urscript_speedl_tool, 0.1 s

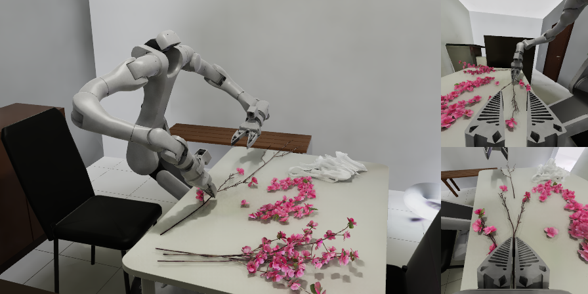R -29 790 1610, 39 77 51, 82 -3 -58, 4. L 90 682 1900, -38 24 -89, -92 -4 38, 65. Camera 823, 0 34 94, 100 0 0

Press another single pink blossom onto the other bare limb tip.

speedl(in_tool([0.000, 0.000, 0.000, 0.00, 0.00, 0.00]), a=5) # right
rq_move(255) # right
speedl(in_tool([0.000, 0.000, 0.000, 0.00, 0.00, 0.00]), a=5) # left
rq_move(114) # left
